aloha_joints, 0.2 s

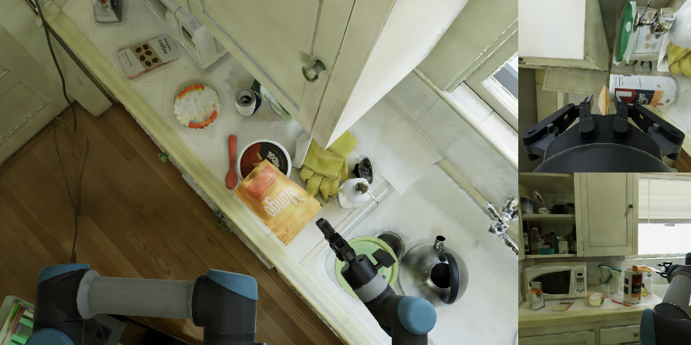R joints -249 -13 6 -340 -41 -104, 524 -463 239, 47 87 15, 13 10 -99, 44. Camera 367 -368 1535, 16 7 -98, 41 -91 0
[-4.339, -0.221, 0.108, -5.938, -0.719, -1.817, 0.52]

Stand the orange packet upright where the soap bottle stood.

[-4.336, -0.261, 0.186, -5.975, -0.713, -1.818, 0.52]
